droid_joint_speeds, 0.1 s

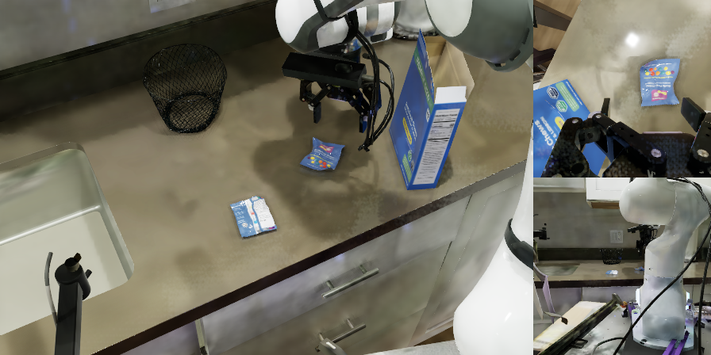R joints 20 15 -10 -121 1 125 48, 518 84 94, -18 -6 -98, 60 79 -16, 88. Camera -243 352 824, 66 -11 -74, -16 -99 0

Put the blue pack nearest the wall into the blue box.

[-0.14, 0.14, 0.10, 0.13, 0.24, -0.08, -0.41, 0.00]
